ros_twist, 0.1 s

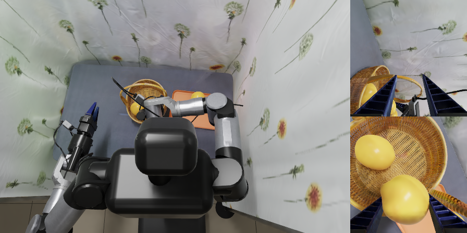R 391 62 116, 46 13 -88, 77 -56 32, 73. L 339 327 254, 98 -17 -10, 9 -8 99, 50. Camera -37 -48 1289, 30 0 -95, 0 -100 0

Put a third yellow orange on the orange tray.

right_twist: {linear: {x: -0.037, y: -0.156, z: 0.094}, angular: {x: 0.16, y: 0.09, z: -0.37}}
right_gripper: {position: 0.033}
left_twist: {linear: {x: 0.000, y: 0.000, z: 0.000}, angular: {x: 0.00, y: 0.00, z: 0.00}}
left_gripper: {position: 0.050}
